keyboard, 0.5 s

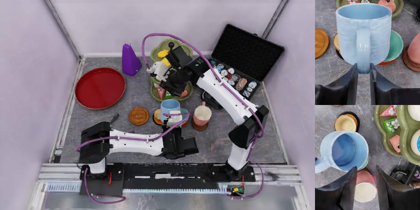R 44 708 471, -42 87 28, 34 -13 93, 30. L 35 806 357, -1 32 95, 100 -1 1, 16. Camera 954, -3 87 49, 100 3 0

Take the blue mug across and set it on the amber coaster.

R> d45 r7 s20 e6 j2 z13 L> a67 f13 w18 i1 q6 x16
